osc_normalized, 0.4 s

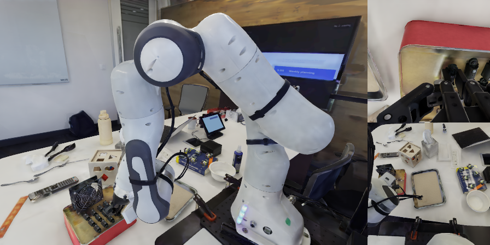R 412 270 78, 39 7 -92, -15 99 1, 14. Camera -131 487 664, 65 -68 -35, -70 -71 6

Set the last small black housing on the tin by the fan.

[-0.003, 0.002, -0.003, 0.000, 0.000, 0.000, 1.00]
